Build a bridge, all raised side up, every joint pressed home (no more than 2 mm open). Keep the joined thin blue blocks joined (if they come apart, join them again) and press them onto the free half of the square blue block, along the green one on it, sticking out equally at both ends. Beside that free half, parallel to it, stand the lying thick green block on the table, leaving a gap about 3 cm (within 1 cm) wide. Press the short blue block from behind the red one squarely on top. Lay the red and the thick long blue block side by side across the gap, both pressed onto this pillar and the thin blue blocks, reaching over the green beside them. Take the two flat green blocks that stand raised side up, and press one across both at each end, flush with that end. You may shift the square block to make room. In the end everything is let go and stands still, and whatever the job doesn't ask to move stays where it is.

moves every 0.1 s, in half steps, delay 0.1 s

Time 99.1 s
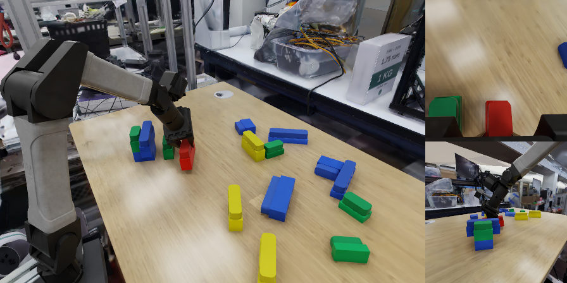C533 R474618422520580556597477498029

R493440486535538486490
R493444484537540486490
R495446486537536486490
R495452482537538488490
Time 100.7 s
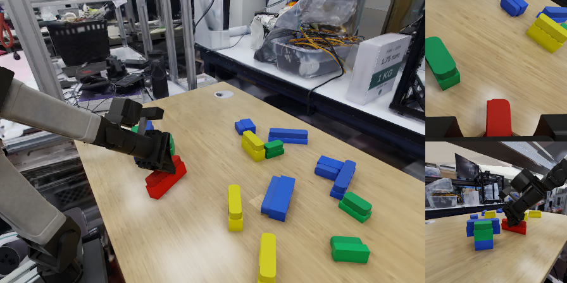C533 R465619396555567551581472449028

R495482512518506499490
R497482514516504499490
R497482518514502501490
R497482520514500501490
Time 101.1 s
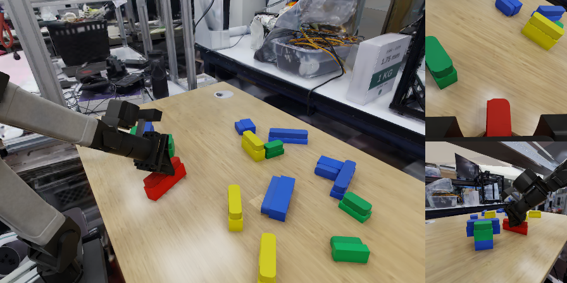C533 R465619394557565550580472446028

R497482520514500501490
R497482520514500501490
R497482520514498501490
R497482520512498499490
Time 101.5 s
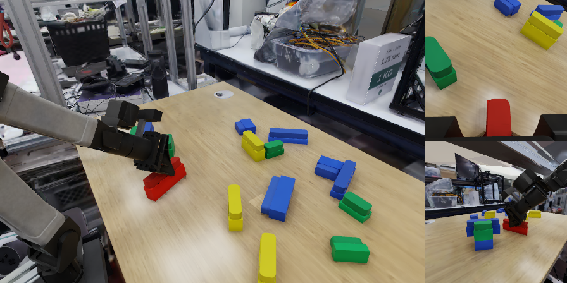C533 R465619394557565550579473445028

R499482520510498500490
R501482520510498498490
R505482518508498498490
R505484516508498498490
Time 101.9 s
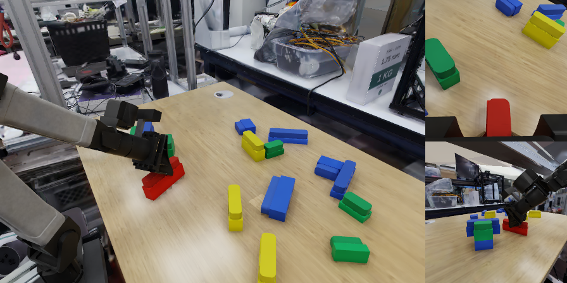C533 R464619395556565552580475445028

R507484512506498496490
R506486510504500496490
R506488506
R506492504
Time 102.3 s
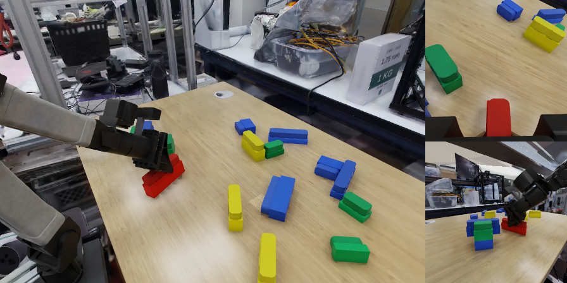C533 R464618396556563554580476445028

R504494502
R504494502
R504496502
R504496500
hold
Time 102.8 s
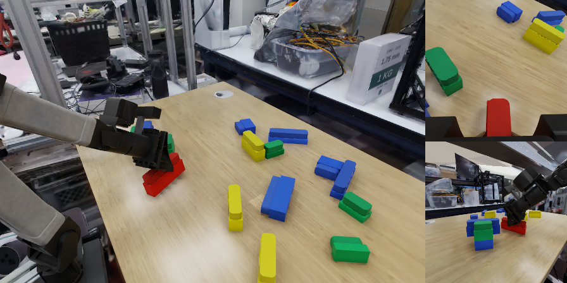C533 R464617397556563554580477445028

hold
R502502496
hold
hold
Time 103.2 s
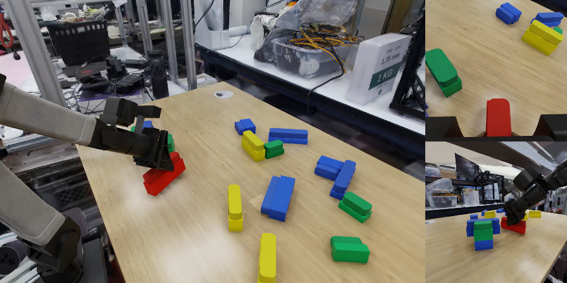C533 R465617397556562554580476445028

hold
R500504500504500510490
R498506500507498520490
R494508502511496527490
R494510502514496533490
R488514505511496527490
R484516505507496522490
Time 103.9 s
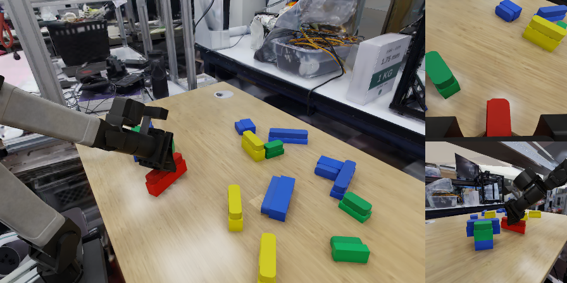C533 R466617396551565557581486443028

R482518505505496514490
R486520503503498512490
R490520500500500510537
R492520498500500508537
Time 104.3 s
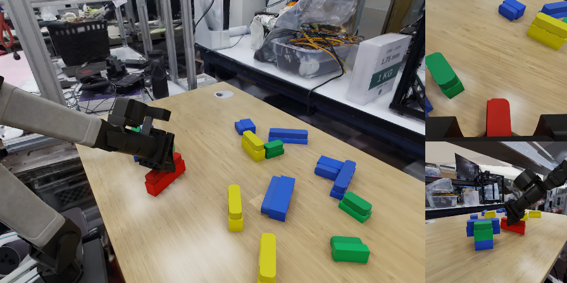C533 R465618397548565559583489445029

R492520498500500508534
R492520498500500508513
R492520496500500508500
R492522496498500508500
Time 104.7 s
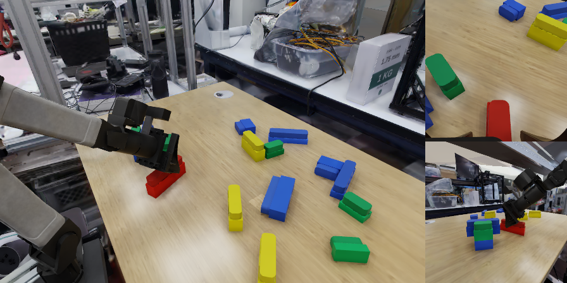C533 R465617398548565559583490445064

R492520494498500508500
R494518492498500506500
R496512492
R498506496
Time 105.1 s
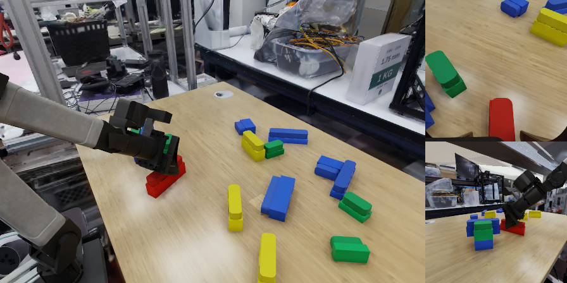C533 R464620397545567559583492445064

hold
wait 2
R515494515502504496500
R528486531504508494500
R545476552505514488500
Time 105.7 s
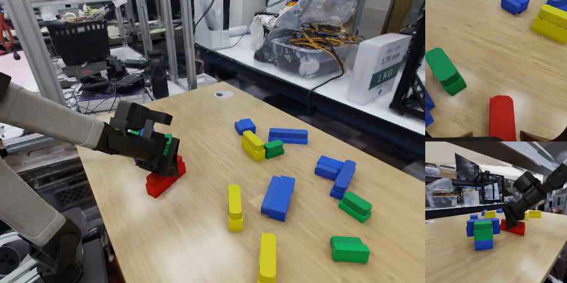C533 R464621397545567559583493445064

R559456571511518481500
R561448571515518479500
R562448573515520479500
R560454573513522479500
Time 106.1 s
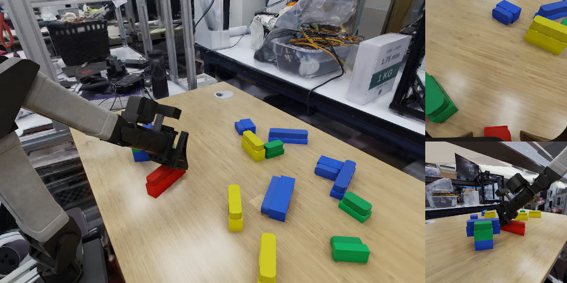C533 R473618406553563556578490438064

R560458577513524479500
R560458579515524477500
R560458579515526477500
R558460579517526477500
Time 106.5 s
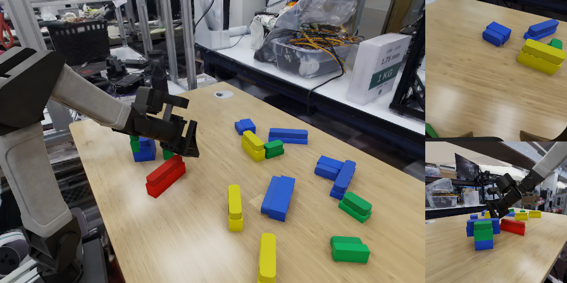C533 R480616416562557553571487431064

R558462581517528477508
R558466581519530477508
R554470578519530479505
R552474578521532479500
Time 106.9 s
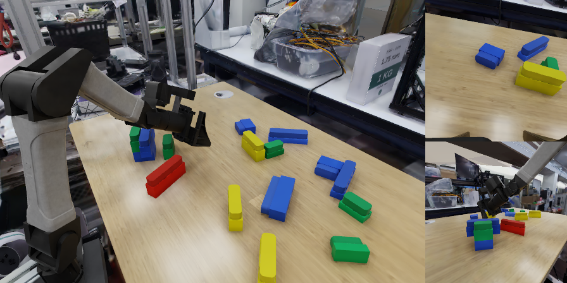C533 R489615428573548549561486422072

R550478578523534477500
R541480568521530479500
R537488568523532479500
R537494570525534479500
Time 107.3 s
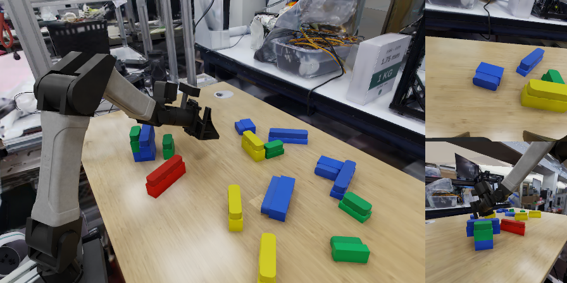C533 R497616441584536541547488413072

R529490559521530483500
R531500555521530483500
R532502549521530483500
R536502548523528483500
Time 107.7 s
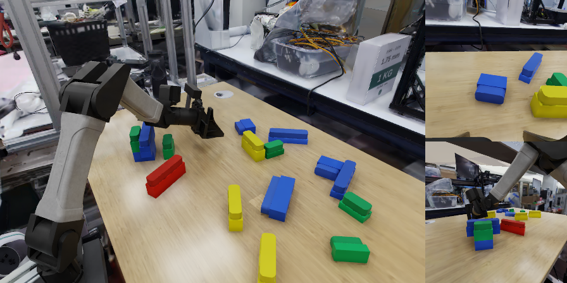C533 R503619450591526532534493406072

R536504534516522489500
R533500520510514492500
R535490516508510494500
R531488515508508494500
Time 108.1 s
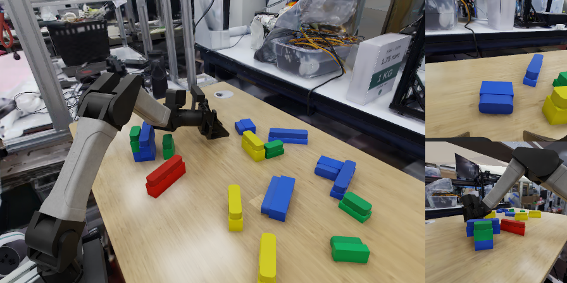C533 R507622456594520527528498404072

R532492508504508496500
R530496505502508496500
R524500505500506496500
R520502505
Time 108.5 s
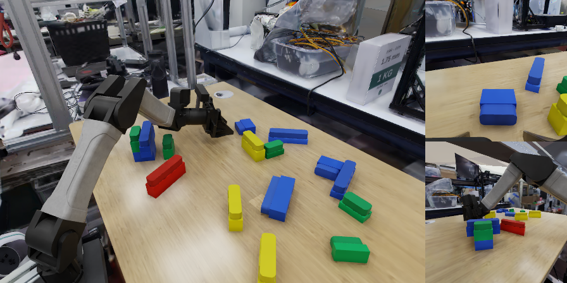C533 R511621457595518526526500403072

R520502507
R520500507
R516498505
R510496502
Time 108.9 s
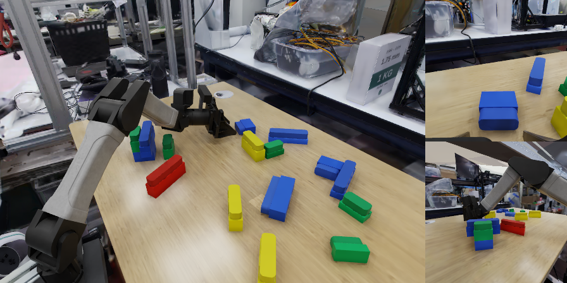C533 R513622458595518525525501403072

R504498502
R502498504
R502500504
hold
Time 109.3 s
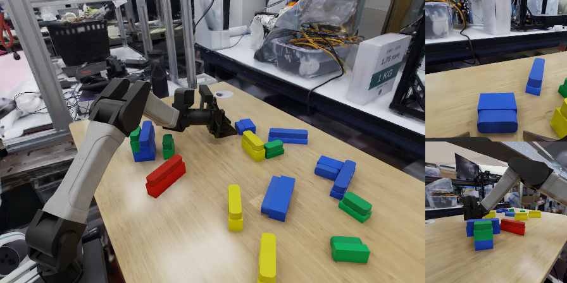C533 R514622458595518525525501403072

hold
hold
hold
R498504498
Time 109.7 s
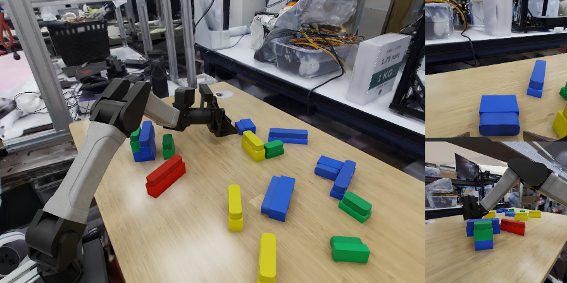C533 R514621458595517525525500403072

R498504498
hold
hold
hold
